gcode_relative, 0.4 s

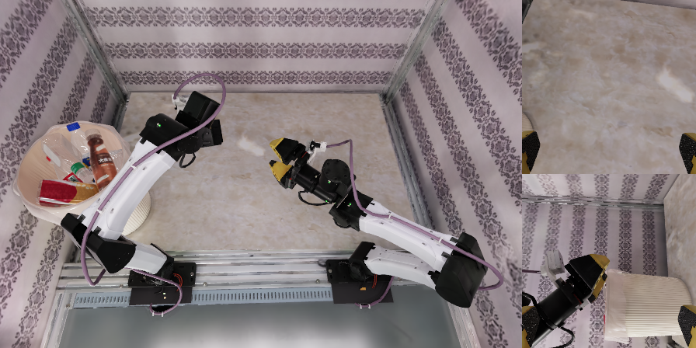R 243 -31 303, 64 77 0, 3 -3 -100, 92. L 313 184 311, 67 13 -73, 18 -98 -2, 92. Camera -181 25 950, 49 -3 -87, -3 -100 2

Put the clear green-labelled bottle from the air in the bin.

T1 G91 G1 X0.0 Y0.0 Z0.0 A0.0 B0.0 C0.0 S93.0
T2 G91 G1 X-0.2 Y0.6 Z0.2 A0.0 B0.0 C0.0 S93.0
